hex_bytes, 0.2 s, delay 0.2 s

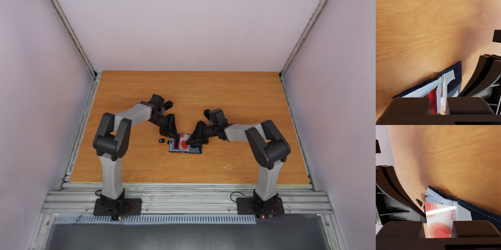R 9 909 427, -84 53 10, 53 85 -9, 7. L -44 906 449, 71 70 -9, 70 -71 -8, 0. Camera 947, 1 86 50, 100 -1 0

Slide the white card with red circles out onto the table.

800800800800800800E2C7FF8028047FF7FD815FFF
